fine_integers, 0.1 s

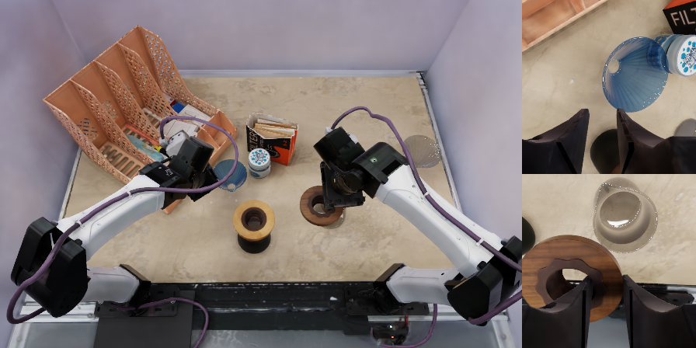R 193 -173 182, 35 2 -93, 7 -100 1, 31. L 275 132 112, 57 -10 -81, 39 -84 38, 31. Camera -165 6 966, 48 0 -88, 0 -100 0
19293,-17308,18175,-30827,-1107,-5660,3101,27514,13231,11213,26678,7350,7989,3118

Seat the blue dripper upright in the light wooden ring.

20435,-17010,18647,-30687,-520,-6457,0,27702,13420,10825,26418,7616,8241,2984
